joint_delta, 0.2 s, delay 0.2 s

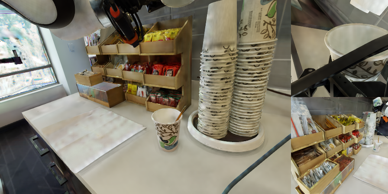R joints -42 -13 22 -129 -137 131 119, 590 -311 457, 61 -76 23, 76 47 -44, 73. Camera 213 -511 335, 66 64 -39, 66 -74 -11

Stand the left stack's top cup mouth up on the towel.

R498439505425462547340501
